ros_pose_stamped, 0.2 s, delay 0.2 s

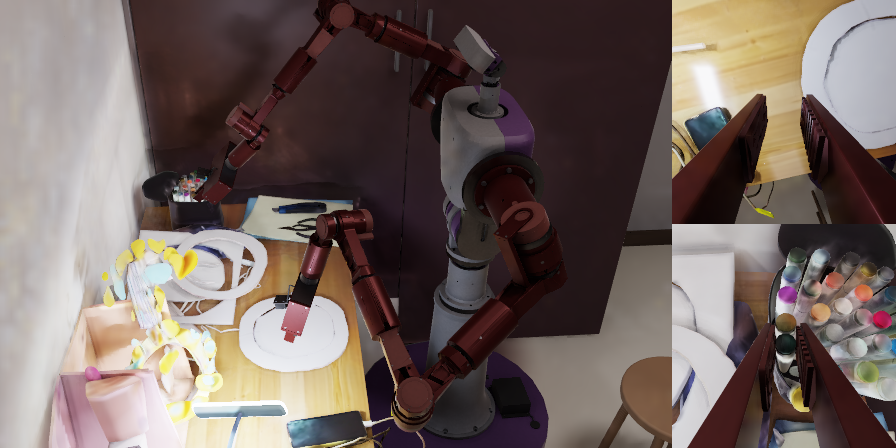R 687 -321 148, 61 -28 -74, -19 -96 21, 13. L 466 280 160, 25 -8 -97, -29 -96 0, 21. Camera 501 1496 1272, -9 -82 -56, -99 11 0
right_pose: {position: {x: 0.6869, y: -0.3212, z: 0.1477}, orientation: {x: 0.931, y: -0.056, z: 0.335, w: 0.131}}
right_gripper: {position: 0.0127}
left_pose: {position: {x: 0.4661, y: 0.2796, z: 0.1602}, orientation: {x: 0.980, y: -0.146, z: 0.130, w: 0.022}}
left_gripper: {position: 0.0213}

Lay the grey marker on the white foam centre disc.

right_pose: {position: {x: 0.6870, y: -0.3176, z: 0.1644}, orientation: {x: 0.932, y: -0.056, z: 0.334, w: 0.131}}
right_gripper: {position: 0.0000}
left_pose: {position: {x: 0.4663, y: 0.2796, z: 0.1603}, orientation: {x: 0.980, y: -0.146, z: 0.131, w: 0.022}}
left_gripper: {position: 0.0207}
